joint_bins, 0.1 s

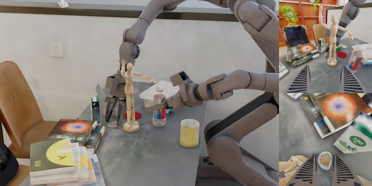R joints 47 6 -138 -61 123 -31 3, 569 128 25, 21 31 -93, 82 -57 0, 58. L joints 103 34 -49 -131 -32 26 -54, 373 315 185, 66 -56 -50, -64 -77 1, 99. Camera 363 1788 845, 5 -92 -38, -100 -5 0

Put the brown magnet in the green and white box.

127 128 128 129 128 128 129 126 128 128 128 128 128 128 128 212
